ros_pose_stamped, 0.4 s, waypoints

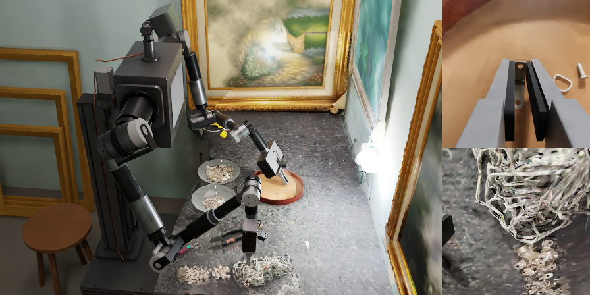R 393 -415 84, -1 0 -100, 0 -100 0, 82. L 521 54 26, 57 -13 -81, -23 -97 0, 7. Camera 422 -1559 1287, -9 82 -56, 99 11 0
right_pose: {position: {x: 0.3932, y: -0.4151, z: 0.0836}, orientation: {x: 1.000, y: 0.002, z: -0.003, w: 0.002}}
right_gripper: {position: 0.0820}
left_pose: {position: {x: 0.5206, y: 0.0541, z: 0.0262}, orientation: {x: 0.946, y: -0.108, z: 0.303, w: 0.034}}
left_gripper: {position: 0.0069}

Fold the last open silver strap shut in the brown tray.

right_pose: {position: {x: 0.3929, y: -0.4151, z: 0.0836}, orientation: {x: 1.000, y: 0.002, z: -0.003, w: 0.002}}
left_pose: {position: {x: 0.5166, y: 0.0566, z: 0.0241}, orientation: {x: 0.933, y: -0.105, z: 0.342, w: 0.038}}
left_gripper: {position: 0.0000}
